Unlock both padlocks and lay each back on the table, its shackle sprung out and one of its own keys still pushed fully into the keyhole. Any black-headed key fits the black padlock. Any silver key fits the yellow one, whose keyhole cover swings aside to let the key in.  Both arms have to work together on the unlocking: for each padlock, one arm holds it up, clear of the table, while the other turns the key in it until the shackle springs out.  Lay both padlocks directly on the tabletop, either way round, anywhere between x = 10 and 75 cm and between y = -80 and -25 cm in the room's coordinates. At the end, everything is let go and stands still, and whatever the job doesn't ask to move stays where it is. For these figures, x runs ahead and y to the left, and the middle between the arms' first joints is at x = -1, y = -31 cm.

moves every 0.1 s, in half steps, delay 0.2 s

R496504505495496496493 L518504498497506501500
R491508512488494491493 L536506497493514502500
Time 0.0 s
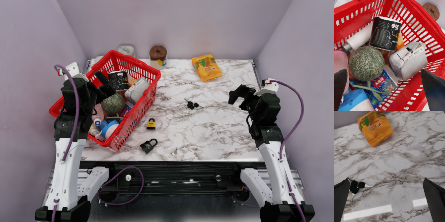C561 R587669366507526596597522487104 L434650360487534593591467524104

R486514520481488484487 L563510493490524505493
R481510527477484476492 L578510488486532507493
R482492523485482477494 L568500486489528506495
R480494524484480476492 L566488479492528510500
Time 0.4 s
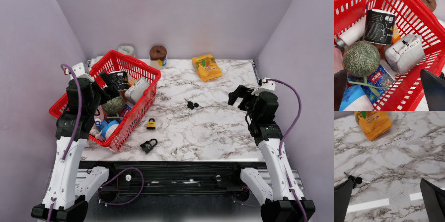C561 R586674367506533594598518487093 L440652360495538592593469518100

R480492522484480474492 L567482473494530510500
R480488522487480478494 L560480472496526509500
R478498524484478476492 L560480468496528511493
R479504522482478474492 L559484465495530513493
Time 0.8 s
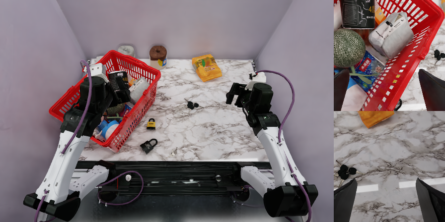C561 R583677371502544590600507495083 L453655357510546588596473504098

R479496520485480477494 L551484469496526511495
R476500523484476476492 L554486461496528511500
R479502522482476476492 L556490457495530513500
R481498521487478480494 L548488461497526512500
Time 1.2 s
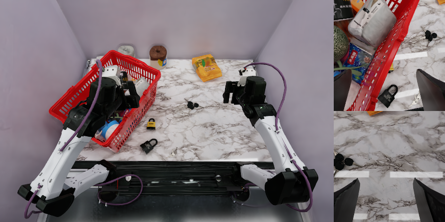C561 R580680374498554584600497505075 L464656352521551583597477489091

R477504521485476477492 L550494460497528514493
R476508518484474476492 L549502457494528515493
R477500519487476480494 L540498464497524514494
R477504521485474479492 L543512463494526515495
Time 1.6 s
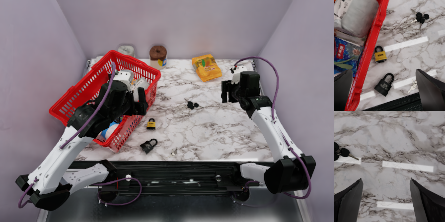C561 R577684377495563578598488515064 L473657346531557576595481475087

R478508517485474479492 L537526465493524517500
R476504516486474481494 L536526469493522517500
R474508516486474481491 L535544471491522518500
R475508514486474481492 L527564476489518522500
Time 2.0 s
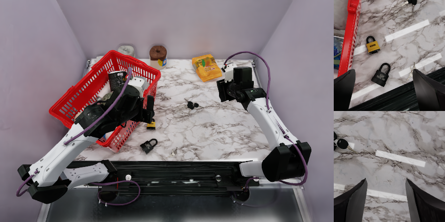C561 R574688380493571570594481528054 L481661339538563568591486462081

R473508515486474481494 L525578475487518523500
R473510515484472481494 L521588474486520525500
R473514515484472481494 L518586477486520525500
R475514514483472483500 L515584478487522523500
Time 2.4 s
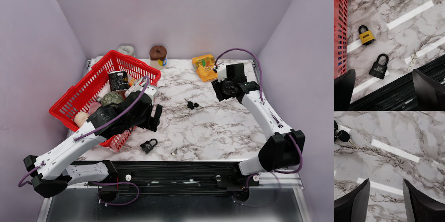C561 R570691382492577563589477540046 L486671335537571559588492454080

R472518511483470483500 L513582477486524520500
R472518511483468483500 L509584478484526518500
R471516508483470483500 L504576478485526516500
R469518507482468484500 L499574476485528516500
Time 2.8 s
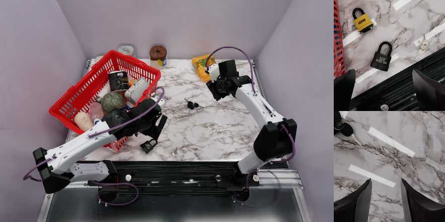C561 R567696384491584554581474553041 L486685331531581549585499447080

R469522507481466484500 L492574476485530516500
R473520504482470484500 L491568479486528514500
R473522504482470484500 L485570479484528513500
R474520500484470487500 L482566484485526511500
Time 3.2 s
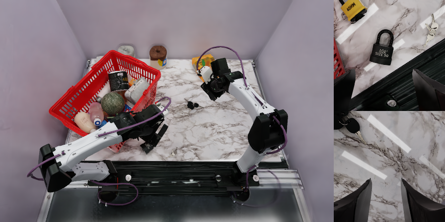C561 R563701386491589544570474566041 L484698327527588538578503438080

R476516501485472488500 L479564487486524509500
R480510501487476490500 L485552490489520506500
R479512498487476490500 L491542496492516503500
R477512498486476492500 L494532500496514500500
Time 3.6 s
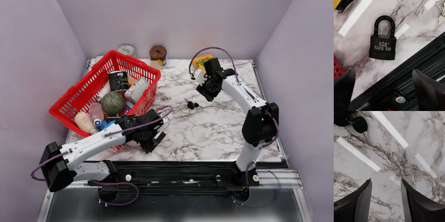C561 R559706387492593536560476576041 L480709323523593528571503430080

R477514498486478492500 L494530504496510499500
R480514496486480492500 L494526504496508499500
R483510495488482493500 L496522505496508499500
R484506496490482494500 L500512504499506497500
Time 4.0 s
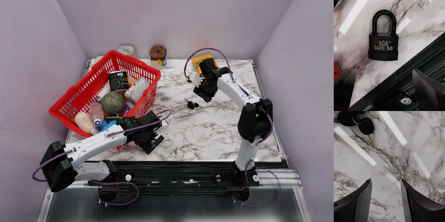C561 R557709387492595529551478583041 L478714323522595524568502426080

R484504496491484494500 L504508501
R484506496491484496500 L504504501
R485506494491486496500
R489502496493488497500
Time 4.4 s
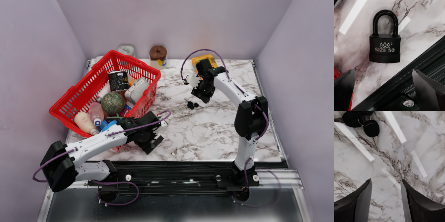C561 R555712387493597525545481587041 L477716323523595523567502425080

R491496496494492498500
R493492497496494499500
R493490497
R494492498
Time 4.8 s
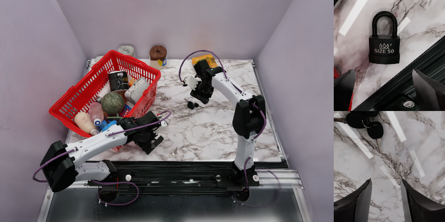C561 R554713387494597522542482589041 L478716323524594523566501425080

R494492498
R494494498
R497498497
R498500495
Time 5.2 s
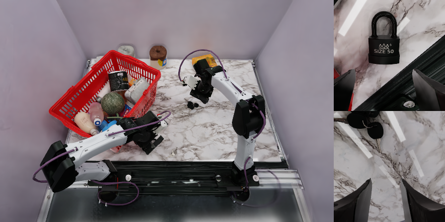C561 R554712387494597522541482590041 L478716323524594522565501424080

hold
hold
hold
hold
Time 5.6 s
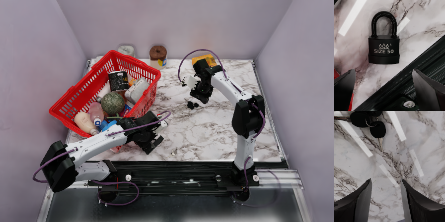C561 R553712386494598521540483590041 L478716323524594522565501424080

L511516511500504500500
L523530524500508500500
L522528521500506500500
L519532516
L515530510503504497500
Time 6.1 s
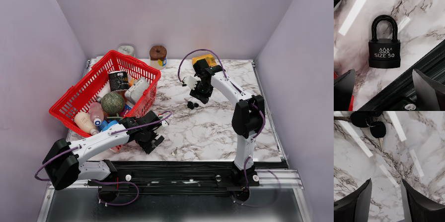C561 R553712386494598521540483590041 L479719325523595521565501424080

L512532509
L510524506
L510518506
L512514507504502495500
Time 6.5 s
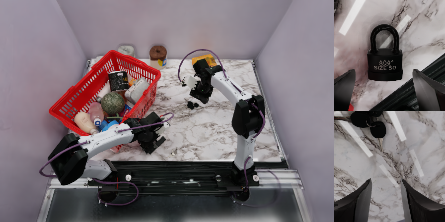C561 R553712386494598521540483590041 L480725326523595520564501423080

L510516506
L507518505
L507514505
L509512506
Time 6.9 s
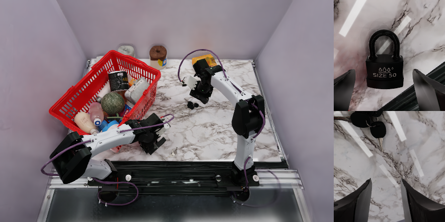C561 R553712386494598521540483590041 L480728326523595521563501423080

L509514506
L507512503
L506508502
L506502502
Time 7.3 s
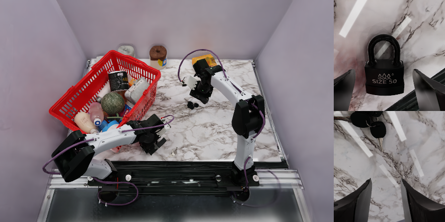C561 R553712386494598521540483590041 L481730326524595521563501423080

L506498502
L504498501
hold
hold
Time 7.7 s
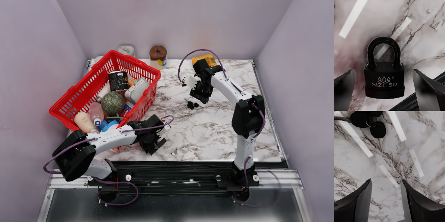C561 R553712386494598521540483590041 L481731327524595521563501423080

L502498501500500500460
L502498501500500500460
L503498499500500500460
L503498499500500500460
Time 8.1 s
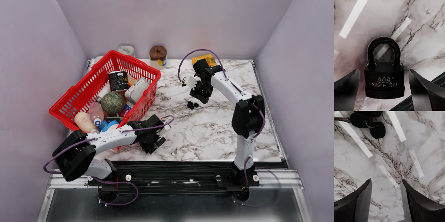C561 R553712387494598521540483590041 L481731327524595521563501422061

L502498501500500500460
L502498501500500500460
R497504503494496498500 L501486498
R491506505491492494500 L501472498
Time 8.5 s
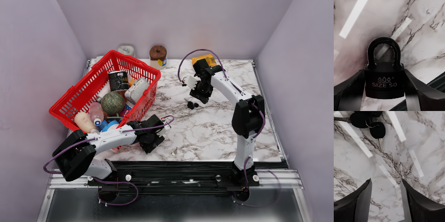C561 R553712387494598521540483590041 L481731327524595521563501422053

R484522507482486486500 L504450500499500497490
R484542498471480480500 L507428503
R493556486471484480500 L526402506497494486490
R508560475476488484500 L536388506494490478490
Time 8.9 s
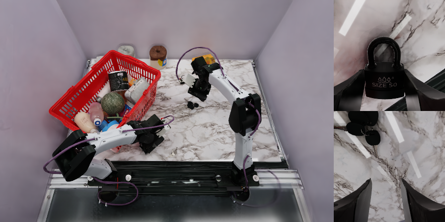C561 R550712391494598520537483592041 L480730326522596519563501422053

R519552469484494487500 L537388499489486474490
R520530476490496492500 L540394492480480469490
R518522481492498493500 L544398487474476462490
R516512487496498494500 L552402484470474456490
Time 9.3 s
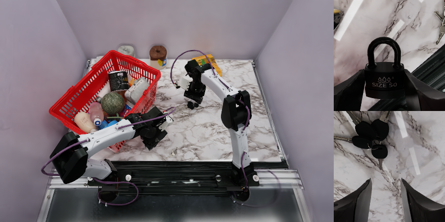C561 R547720390497599511530490595041 L486717328530594518564494424053

R515510489496500494500 L559400487469474453490
R515510489496500494500 L565398489469474449490
R516508487496500494500 L568394492467474446490
R516508487496500494500 L567390494467476446490
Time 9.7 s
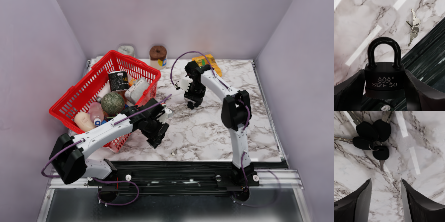C561 R548722390498599510530491595041 L492707327543590510570474433053

R512504492 L569384495466476444490
R508496497 L567372499469478443490
R503492499 L565366500471480441490
R503492499 L553382502481484450490
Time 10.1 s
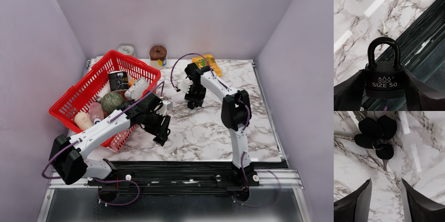C561 R549723388500600508529492595041 L499697326558581503570452447053

R501494498 L549374502483486450490
R501494498 L543366500486488449490
R499494497 L540358503488488448490
R500494500 L535346503493488448490
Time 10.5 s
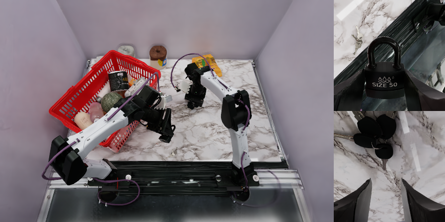C561 R549723388500600508529492595041 L505687326570571500566435461053

R500494500 L530342499493490448490
R500494500 L527336496493490446490
R498494499 L522334500492490445490
R500494500 L516332502492490445490
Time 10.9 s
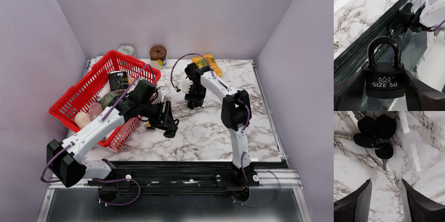C561 R549724388501600508529492595041 L509675328580560501558424471053

R500494500 L513330505491492447490
R500494500 L507332509491494447490
R497494501 L500332511489496446490
R499494502 L496338511488498448490
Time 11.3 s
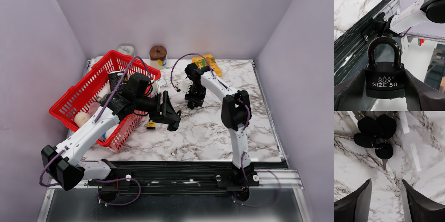C561 R549723388500600508529492595041 L511660330589546504546413482053

L489342511489502451490
L485350505490506455490
L484364502493510458490
L485384500494510465490
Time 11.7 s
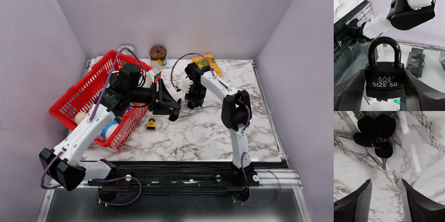C561 R549723388500600509529492595041 L511645335595530506531405493053

L488402497497510471490
L490420492500510478490
L489424489504510480490
L487426489505508481490
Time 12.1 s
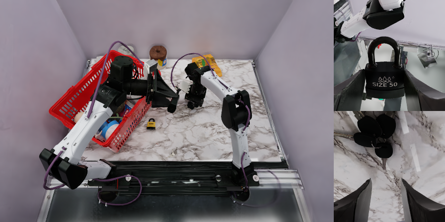C561 R549723388500600509529492595041 L509635337598519504519402500053

L485430490507508483490
L485432490507506483490
L485432490507506483490
L487434490506506485490
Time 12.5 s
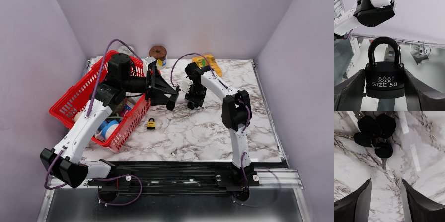C561 R549723388500600509529492595041 L508631338599515502515401503053

L487438490508506486490
L489444489509506488490
L490450487511504489490
L492456488510504491490
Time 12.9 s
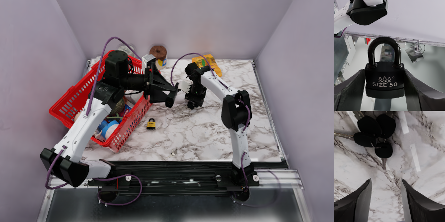C561 R549723388500600509529492595041 L507628338599512500512401505053

L491456490510502491490
L491458490510502491490
L491458490510502491490
L493462491510502491490
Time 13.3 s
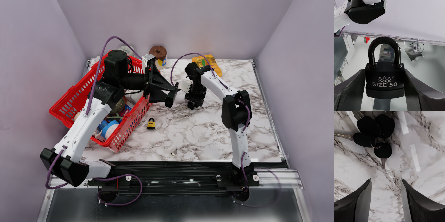C561 R549723388500600509529491595041 L507627338599511500511401505053

L495472491509502495490
L497486492506500496490
L498494495
hold
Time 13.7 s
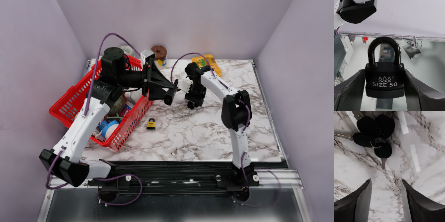C561 R549723388500600509529491595041 L507622337600508499508400501053

L499504497
L498506499
L500508500
L500510504
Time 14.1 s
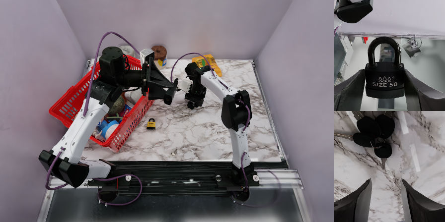C561 R549723388500600509529491595041 L506621336600507499507400499053

L502512507
L503512508
L502510507
L502508505
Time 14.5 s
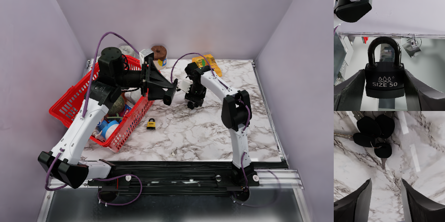C561 R549723388500600509529491595041 L506621336600506499506400499053

L502504505
L501504503
hold
hold
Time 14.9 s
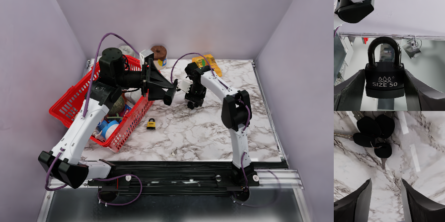C561 R549723388500600509529491595041 L506622336600507499507400500053

hold
R491508501
R484514502
R478522502
R473530502498498499500
R478542500
R485550500
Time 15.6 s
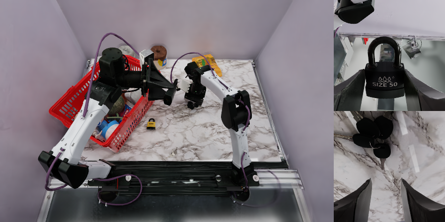C561 R548722389500599510529490595041 L506622336600507500507400500053

R493558502494502498500
R497558501494504498500
R499562497493504497500
R500566496491504496500
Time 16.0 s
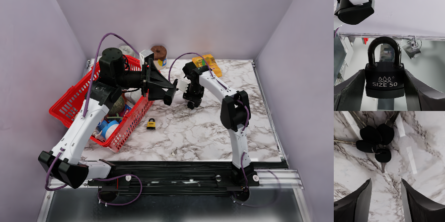C561 R546722390499599512527489596041 L506622336600507500507400500053

R501570492491504496500
R502572490491504496500
R503570488491504496500
R502564490491504496500
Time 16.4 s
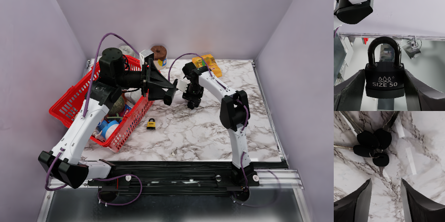C561 R545723390498599512527489595041 L506622336600507500507400500053

R502558490491504496500
R502556490491504496500
R504556489491504496500
R504556489491504496500
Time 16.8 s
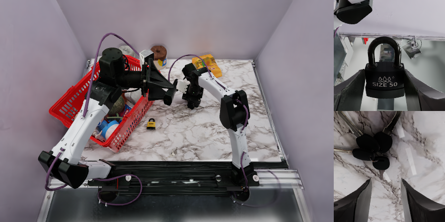C561 R545725391498599513527488595041 L506622336600507500507400500053

R504556489489504496500
R503550488489504496500
R503532493493502497500
R501508496
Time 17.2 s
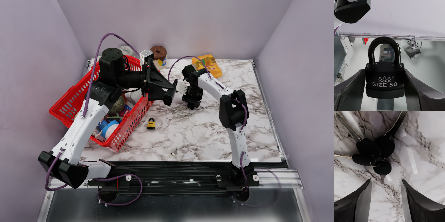C561 R546729390499599510528490596041 L506622336600507500507400500053

R500492500
R499490504
R499488502
R499488502
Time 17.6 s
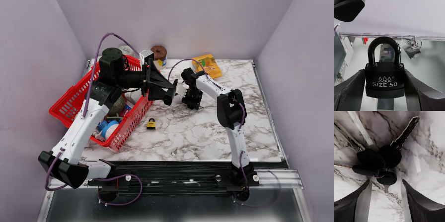C561 R546733389501600507529493596041 L506622336600507500507400500053

R499490502
R500490500
R499490502
R500490500
R499490502
R499490502
R500490500
R499490502
R499490502
R500492500
R500496500
hold
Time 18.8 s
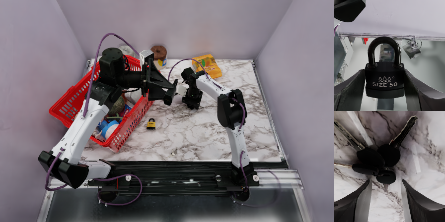C561 R546733389501600508529492596041 L506622337600507500507400500053

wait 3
R496504499
R494508500
R494512500
R494514498
R494514498
R494514498
R494514498
R494514498
R494514498
R494514498
R496514499
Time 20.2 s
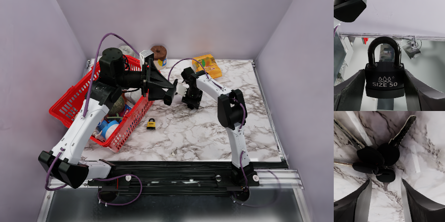C561 R546732389500600508528492596041 L506622337600507500507400500053

R499514497
R501512496
R503512497
R503510499
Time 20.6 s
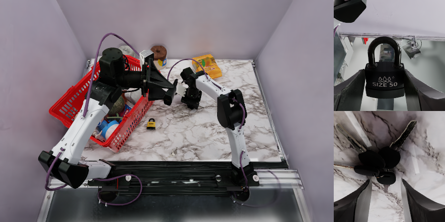C561 R545732389500600509528491596041 L506622337600507500507400500053

R503508499
R503508499
R503508499
R503508499
R503508499
R503506499
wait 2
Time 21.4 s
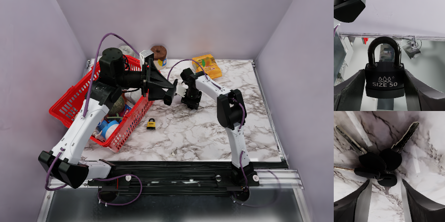C561 R545733389500600508528492596041 L506622337600507500507400500053

hold
R500500500500500500460
R500502500500500500460
R500494500500500500474
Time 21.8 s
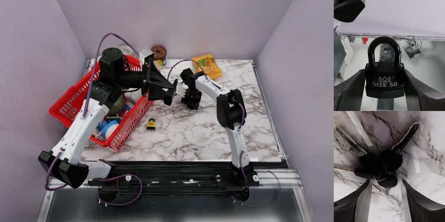C561 R545734389500600508528492596034 L506622337600507500507400500053

R500488500500500500476
R500474500500500500476
R500462500500500500476
R499446502
R499432504
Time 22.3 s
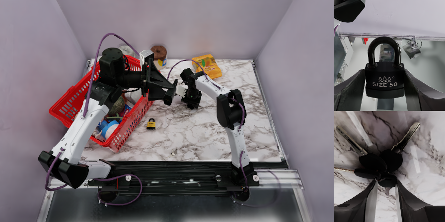C561 R545734389500600508528492596025 L506622337600507500507400500053

R499424504
R500422500
R501418496
R501416496
